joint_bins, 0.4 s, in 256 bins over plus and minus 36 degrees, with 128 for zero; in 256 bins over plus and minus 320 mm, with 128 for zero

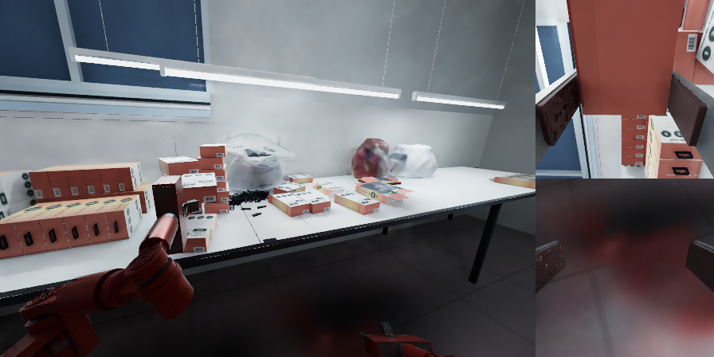R joints 113 -77 -86 -77 17 54 -8, 610 -399 -334, 74 1 -68, 1 -100 -1, 94. L joints 6 88 -19 -104 12 114 22, 608 254 208, 96 27 2, 2 0 -100, 54. Torso joints 320. Base. Camera 91 1 383, 97 0 -23, 0 -100 1

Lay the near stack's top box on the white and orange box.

128 128 128 128 128 128 128 255 177 108 161 96 168 141 107 118 128 128 128 128
